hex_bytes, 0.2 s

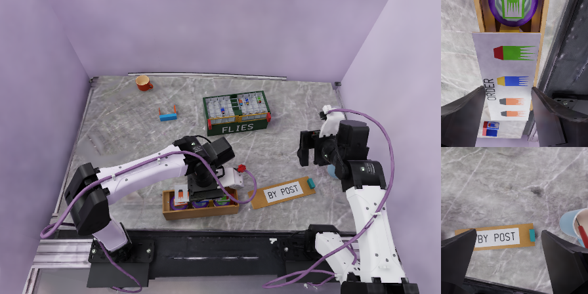R 300 725 418, -14 64 75, 98 0 18, 84. L -51 822 321, 15 99 1, 9 0 -100, 57. Camera 965, 2 86 51, 100 -2 0

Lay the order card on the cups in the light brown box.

8008008008008008000AE83381B8367F97FC7FCD06
